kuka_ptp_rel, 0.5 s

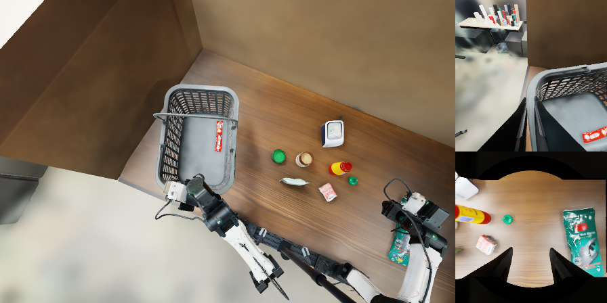R joints -9 81 69 -54 -3 -5, 329 -297 190, 41 -2 -91, -6 -100 0, 62. L joints 63 50 61 -50 -30 -22, 36 512 317, -14 83 -54, 99 17 -1, 11. Camera 92 328 1199, 17 7 -98, 41 -91 0

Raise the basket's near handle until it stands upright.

R: GRIP(62.1)
L: PTP_REL {A1 -1.67, A2 1.94, A3 -2.20, A4 2.46, A5 -5.77, A6 -4.73}
L: GRIP(10.3)
